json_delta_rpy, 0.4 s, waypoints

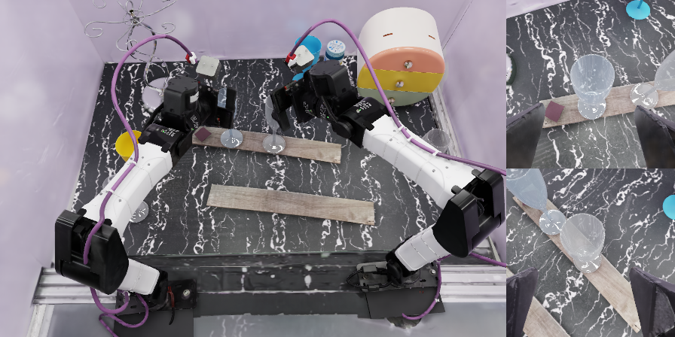R 379 -65 250, 73 47 -49, 53 -85 -1, 90. L 408 115 244, 83 -38 -40, -42 -91 0, 90. Camera -174 47 962, 47 -1 -88, -8 -100 -3

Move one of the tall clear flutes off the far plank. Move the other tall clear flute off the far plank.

{"right": {"position": {"x": 40.6, "y": 30.5, "z": -77.8}, "rotation": {"roll": -0.1, "pitch": 0.0, "yaw": 0.5}, "grip": 1.00}, "left": {"position": {"x": 43.1, "y": -22.7, "z": -73.4}, "rotation": {"roll": 0.1, "pitch": 0.2, "yaw": -0.5}, "grip": 1.00}}
